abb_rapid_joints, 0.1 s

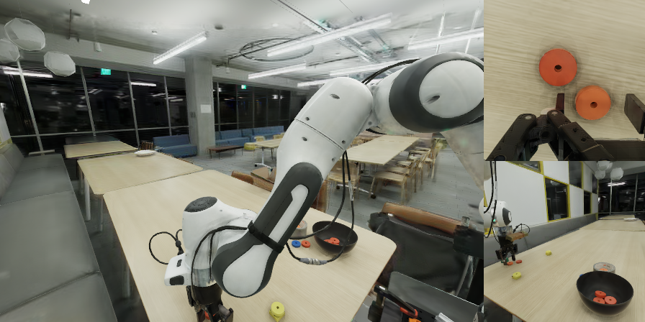R joints 24 35 12 -112 -13 146 -54, 496 357 17, 0 -1 -100, -99 -14 0, 61. Camera 168 558 547, 70 -68 -24, -70 -72 -1
MoveAbsJ [23.5,34.8,11.8,-112.2,-13.0,145.6,-54.1], vmax, fine, tool0;
g_MoveTo 60.5;

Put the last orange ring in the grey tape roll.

MoveAbsJ [23.8,35.3,11.8,-112.0,-13.1,146.3,-54.3], vmax, fine, tool0;
g_MoveTo 60.2;
